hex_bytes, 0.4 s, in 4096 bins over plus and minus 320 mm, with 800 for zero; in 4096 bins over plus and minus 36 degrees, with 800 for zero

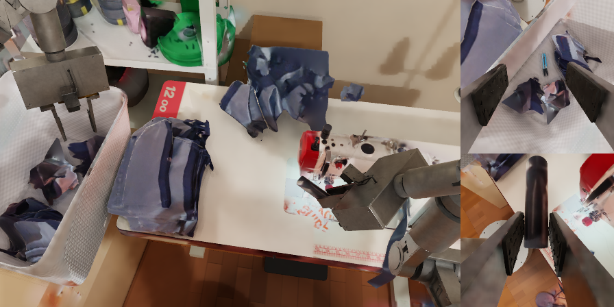R 199 680 313, -44 85 27, 69 13 71, 23. L -341 679 480, -2 95 -33, -86 -18 -47, 58. Camera 930, 0 85 52, 100 0 0

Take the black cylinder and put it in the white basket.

9737167E095482557FFFF800800800800800800638
